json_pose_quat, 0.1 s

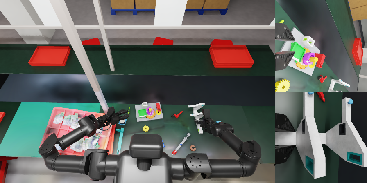R 428 -484 21, 50 4 -87, 8 -100 -1, 30. L 421 137 173, 54 -65 -53, -77 -64 0, 24. Camera -89 12 1319, 53 3 -85, 3 -100 -2
{"right": {"position": [0.428, -0.484, 0.021], "rotation": [0.013, -0.965, -0.036, -0.258], "gripper": 0.030}, "left": {"position": [0.421, 0.137, 0.173], "rotation": [0.208, 0.792, -0.371, 0.437], "gripper": 0.024}}

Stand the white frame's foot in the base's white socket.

{"right": {"position": [0.427, -0.484, 0.034], "rotation": [0.014, -0.965, -0.036, -0.258], "gripper": 0.000}, "left": {"position": [0.422, 0.137, 0.173], "gripper": 0.025}}
